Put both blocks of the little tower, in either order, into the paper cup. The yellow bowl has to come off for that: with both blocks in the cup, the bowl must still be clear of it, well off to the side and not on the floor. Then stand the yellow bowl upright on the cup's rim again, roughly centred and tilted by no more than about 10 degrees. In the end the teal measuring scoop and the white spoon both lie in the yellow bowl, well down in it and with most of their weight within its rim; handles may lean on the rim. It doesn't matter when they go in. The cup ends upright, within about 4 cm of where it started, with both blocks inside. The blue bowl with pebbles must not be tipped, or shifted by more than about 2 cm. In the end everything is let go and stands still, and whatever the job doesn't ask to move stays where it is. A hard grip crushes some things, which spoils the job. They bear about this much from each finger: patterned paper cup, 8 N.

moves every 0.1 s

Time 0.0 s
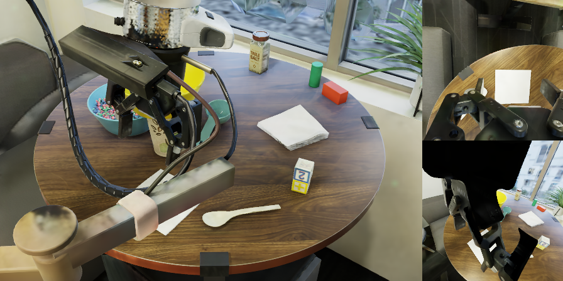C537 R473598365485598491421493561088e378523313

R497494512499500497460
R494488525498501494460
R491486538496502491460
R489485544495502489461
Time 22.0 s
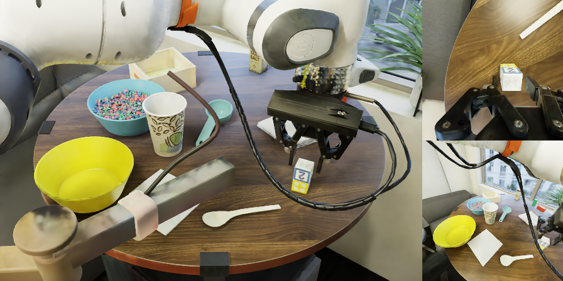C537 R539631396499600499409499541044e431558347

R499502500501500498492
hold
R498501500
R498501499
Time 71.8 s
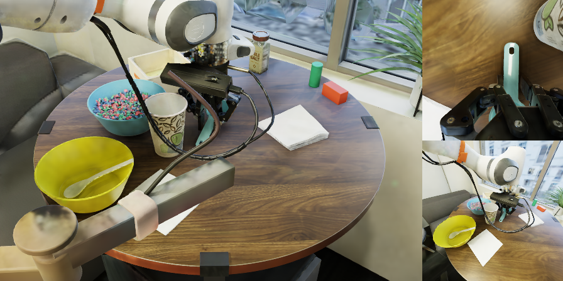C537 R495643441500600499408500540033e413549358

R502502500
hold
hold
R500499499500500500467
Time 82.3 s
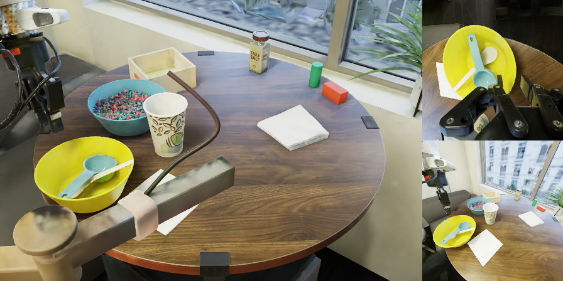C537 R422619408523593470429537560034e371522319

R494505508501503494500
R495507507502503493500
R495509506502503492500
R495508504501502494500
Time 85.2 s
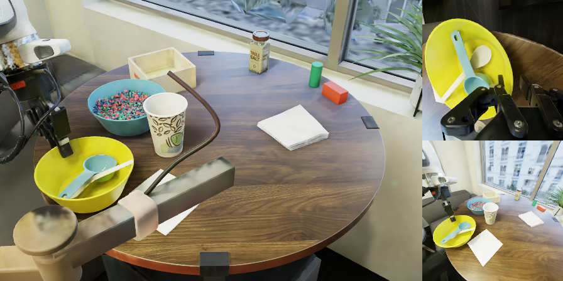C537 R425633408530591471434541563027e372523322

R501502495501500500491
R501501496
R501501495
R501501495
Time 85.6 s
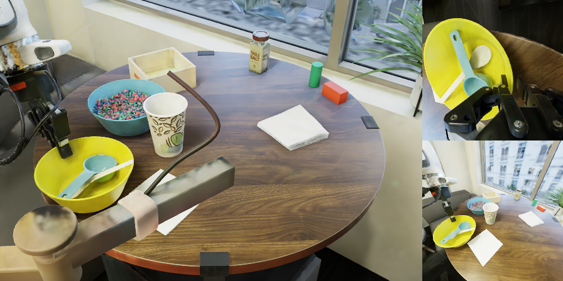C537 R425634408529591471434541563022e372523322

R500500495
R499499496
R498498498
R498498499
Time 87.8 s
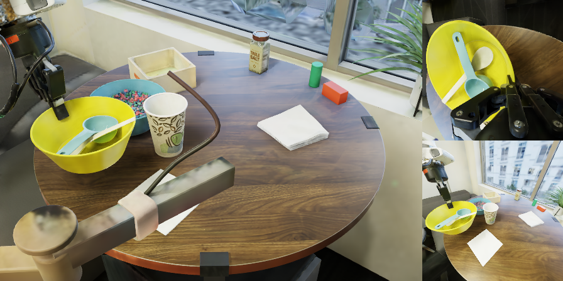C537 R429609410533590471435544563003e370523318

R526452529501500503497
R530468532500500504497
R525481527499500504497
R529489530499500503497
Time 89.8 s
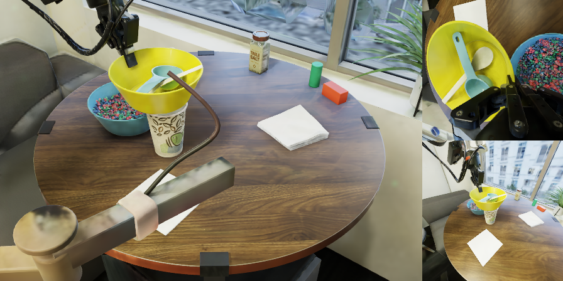C537 R457601439530591471435541564003e390532348

R510494505
R509493503
R508493502
R507493501
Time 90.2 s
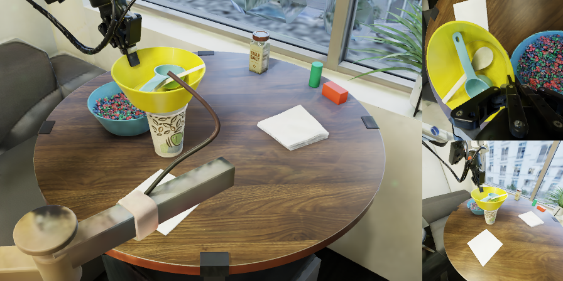C537 R458601439530591471435541564003e391533349

R506494501
R504496501
R502499501
hold
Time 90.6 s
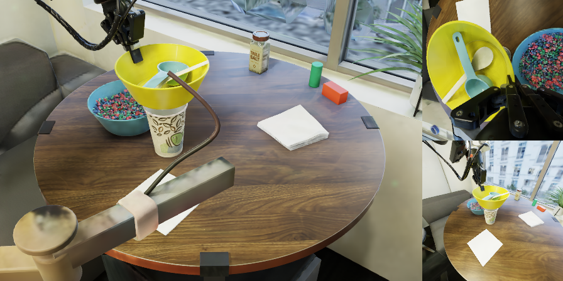C537 R459599440530591472434541563003e392533349

hold
hold
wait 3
R499505499
R498511499
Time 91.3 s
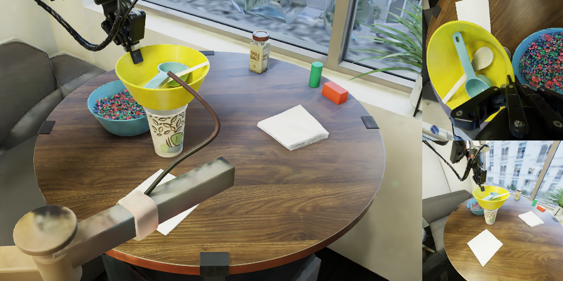C537 R459600440530591471434541563003e392533349

R498515499
R498518499
R499516500
R499514501
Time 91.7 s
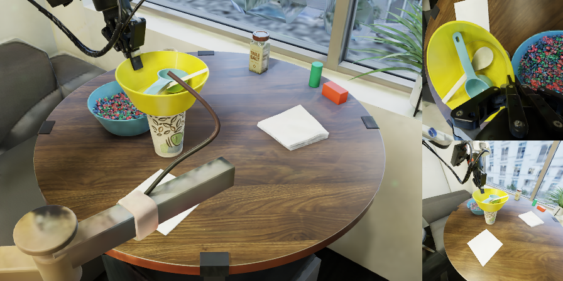C537 R459603439529591470434542562003e392533350

R500510501
R500507501
R500505500
R500505501
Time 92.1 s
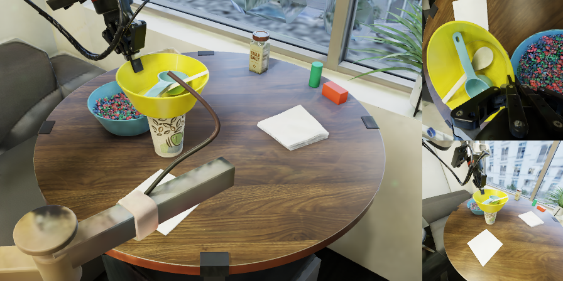C537 R459605440529591470433541562003e392534350

R500504499
R499502498
R499500497501501500525
R498499498501500500525
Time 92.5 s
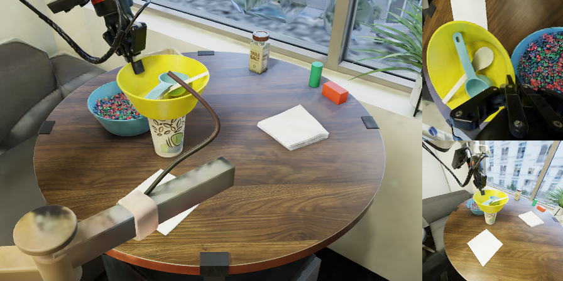C537 R459605440530591471434542563009e392533349

R498500498500500500523
R498499499500500500514
R499499499500500501506
R499500500
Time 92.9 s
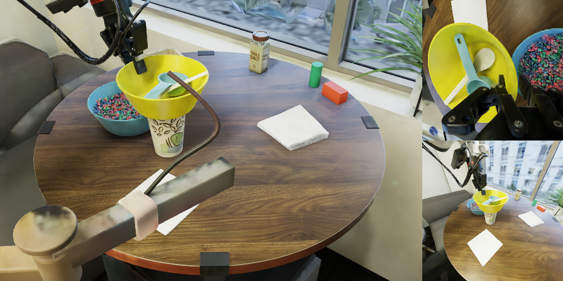C537 R459605439530591471434542563028e391533349

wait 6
R495489504
R492477508
R487458513500500500540
R482443517499500500540
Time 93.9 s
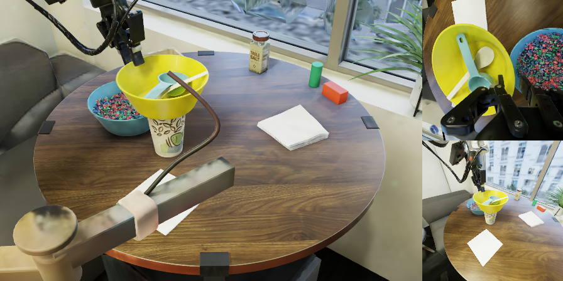C537 R457599441530591472435541564035e391533349

R481444518499500501540
R484451517498500501540
R492472514498500501540
R499489511498500501531
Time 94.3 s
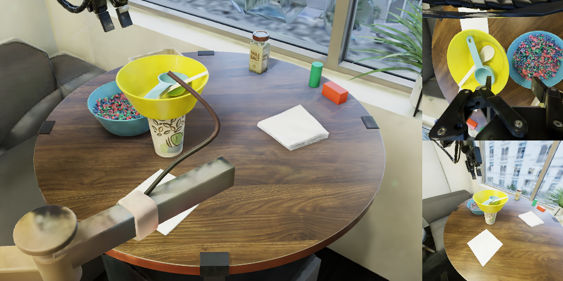C537 R452584444531591474435541564069e390533351

R503500509497500501522
R503503506497500501514
R503501505497500501506
R502499504
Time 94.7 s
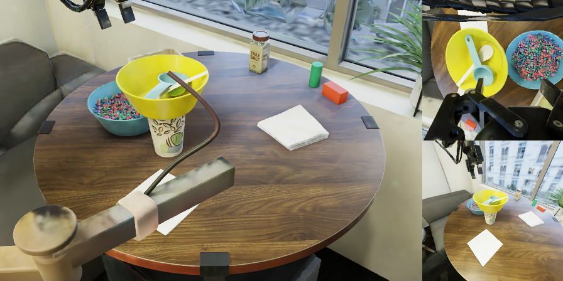C537 R452585445530591472435541564088e391535353

R502498504
R502497504
R502497502
R503497500
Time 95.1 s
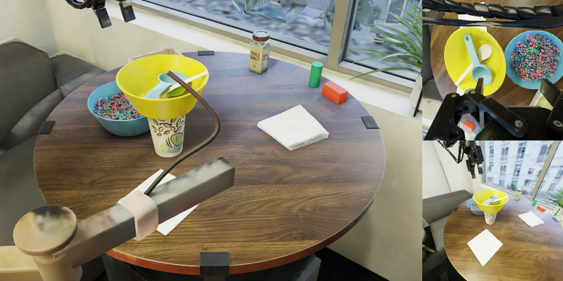C537 R452585446529591471434541563088e391536355

R503498499
R502499498
R501500498
hold
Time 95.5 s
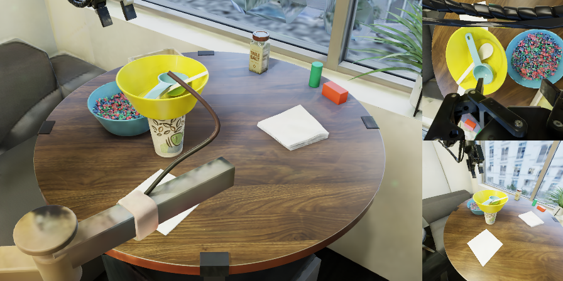C537 R452585446530591471435541563088e392536355

hold
hold
hold
hold
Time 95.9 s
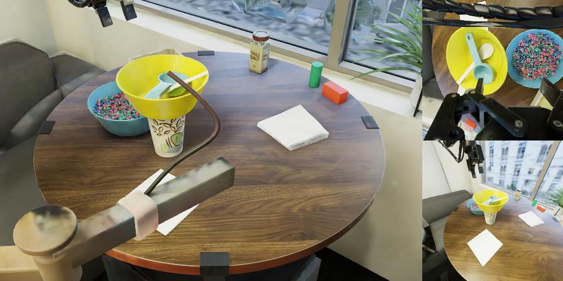C537 R452585446530591471435541563088e391536355

hold
hold
hold
hold
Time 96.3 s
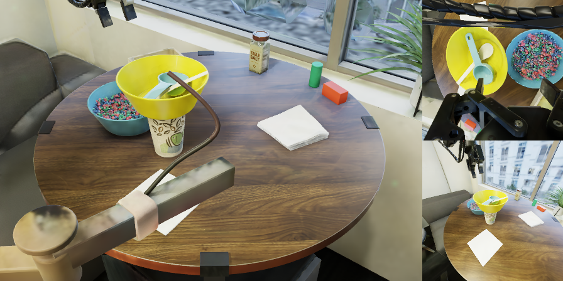C537 R452585446530591471435541563088e391536355

hold
hold
hold
hold
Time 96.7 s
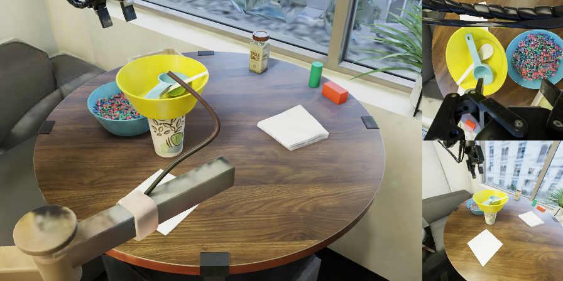C537 R452585446529591471435542563088e391536355

done
